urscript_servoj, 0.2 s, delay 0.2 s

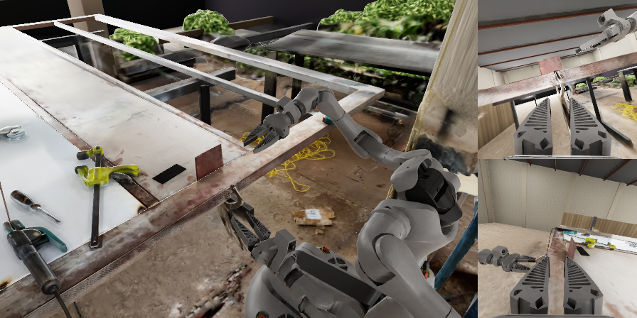R joints -7 -37 -29 -105 49 -48 59, 490 112 75, 2 97 -24, 98 2 17, 38. L joints 138 4 -27 -157 -14 -10 -14, 387 270 -92, 98 -17 14, -13 -96 -25, 50. Camera -136 821 641, 58 -60 -55, -72 -70 0
servoj([-0.1258, -0.6379, -0.5014, -1.8383, 0.8635, -0.8361, 1.0212]) # right
rq_move(174) # right
servoj([2.4030, 0.0777, -0.4627, -2.7461, -0.2397, -0.1676, -0.2389]) # left
rq_move(150) # left

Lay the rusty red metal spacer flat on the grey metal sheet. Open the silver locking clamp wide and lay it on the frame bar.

servoj([0.1918, -0.4667, -0.7051, -1.3924, 0.7669, -0.9081, 1.1803]) # right
rq_move(171) # right
servoj([2.4034, 0.0789, -0.4628, -2.7461, -0.2400, -0.1679, -0.2379]) # left
rq_move(148) # left
